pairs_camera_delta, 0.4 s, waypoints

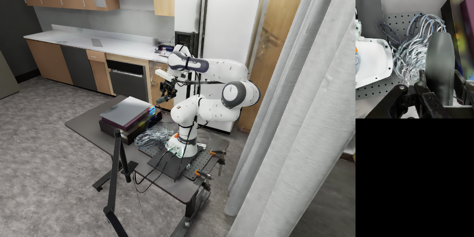R -86 -131 1263, -33 86 39, -72 -50 48, 41. Camera 956, 0 -81 -58

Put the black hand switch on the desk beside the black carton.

position x=-43 y=-66 z=+160 rotation rx=-2.9 ry=+23.3 rz=+4.1 grip=-40
